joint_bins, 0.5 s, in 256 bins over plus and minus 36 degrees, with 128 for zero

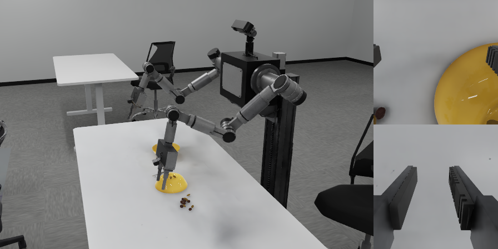R joints 145 -76 -89 -82 12 113 -3, 547 -388 153, 42 0 -91, -1 -100 0, 24. L joints -127 -113 96 -75 19 104 -10, 551 269 67, 21 2 -98, -2 -100 -2, 79. Camera 940 1680 869, -32 -88 -34, -94 34 0

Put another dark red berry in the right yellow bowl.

128 128 128 128 128 128 128 70 113 140 53 128 157 147 99 220
